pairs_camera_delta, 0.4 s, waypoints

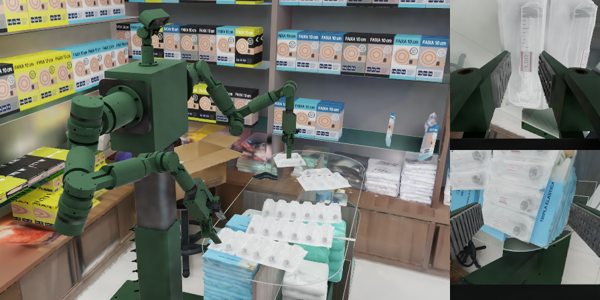R -13 263 1498, 40 67 62, -14 71 -69, 85. L 313 21 2295, 1 94 34, 20 33 -92, 28. Base. Camera 858, 0 -94 -34

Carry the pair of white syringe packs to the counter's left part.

R: rotation rx=-0.1 ry=+0.0 rz=+0.0 | L: position x=+0 y=+18 z=+6 rotation rx=+0.1 ry=+0.2 rz=+0.4 grip=-5 | base forward=+0 left=+0 turn_left=+0.0
